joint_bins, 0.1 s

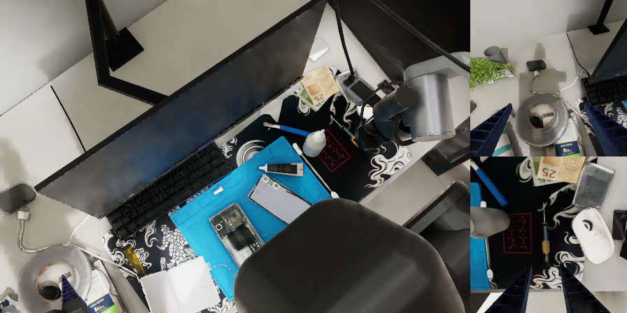R joints -5 -111 43 -135 -59 36 -35, 199 -387 84, 20 1 -98, 2 -100 0, 41. L joints 24 36 28 -142 57 58 98, 349 322 207, 80 -21 -55, -27 -96 -2, 103. Camera 145 31 1081, 19 -16 -97, -63 -78 0

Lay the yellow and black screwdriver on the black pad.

128 126 128 127 128 128 129 112 128 128 128 128 128 128 128 255
